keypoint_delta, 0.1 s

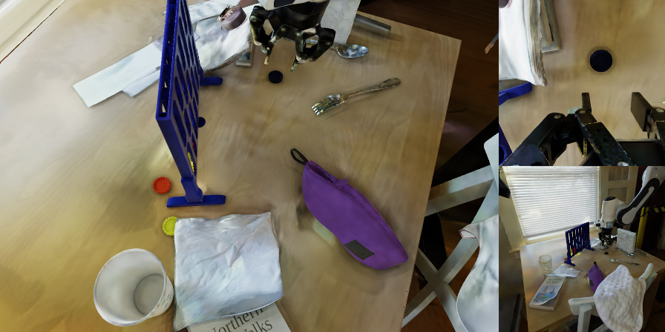R 58 445 441, -13 99 11, 95 15 -26, 46. Camera 531, 0 89 45, 100 0 0

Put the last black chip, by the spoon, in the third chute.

R485527507517501521513491546
